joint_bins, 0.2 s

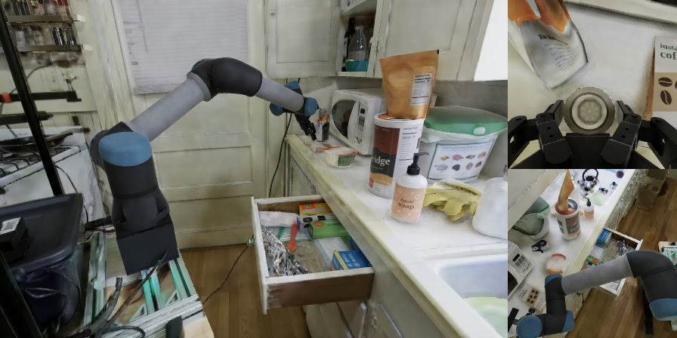R joints -165 -28 49 -133 -101 25, 875 318 42, 41 -9 -91, -22 -98 0, 62. Camera 11 -694 384, 42 83 -37, 88 -47 -4

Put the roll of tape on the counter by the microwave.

128 128 128 129 128 129 254
